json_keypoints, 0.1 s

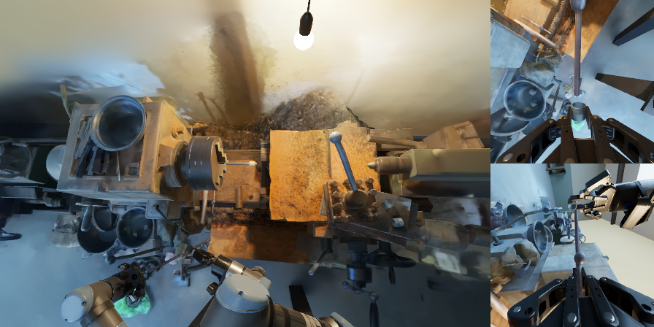R 418 173 123, 48 87 -4, 10 -1 100, 12. L 327 365 134, -1 3 -100, -91 -42 0, 29. Camera 506 -167 1050, 24 11 -97, -7 -99 -13
{"right": {"points": [359.5, 68.1, 127.4, 416.1, 173.2, 107.5, 419.1, 172.8, 138.8]}, "left": {"points": [328.9, 361.4, 254.3, 305.3, 354.3, 134.4, 349.5, 374.8, 134.4]}}

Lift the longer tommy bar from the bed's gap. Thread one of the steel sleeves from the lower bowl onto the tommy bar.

{"right": {"points": [359.4, 68.1, 127.3, 416.6, 173.1, 113.1, 418.5, 172.8, 133.0]}, "left": {"points": [335.5, 354.7, 263.4, 325.2, 355.0, 143.4, 343.5, 362.9, 143.5]}}
